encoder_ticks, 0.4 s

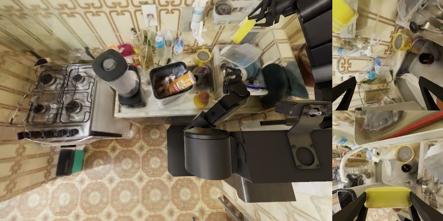R joints -78 29 55 -84 -96 -50 71, 583 -116 418, 35 52 -78, 4 -84 -55, 56. L joints 10 10 -45 119 -55 -39 -77, 374 -39 275, 93 7 -37, -33 -31 -89, 97. Camera 43 313 822, 24 -1 -97, -2 -100 0
1162,2383,2677,1097,961,1474,2855,56,2165,2166,1539,3406,1426,1608,1171,97

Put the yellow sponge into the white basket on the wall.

1042,2369,2776,1172,1000,1515,2853,45,2165,2167,1539,3406,1425,1608,1171,99
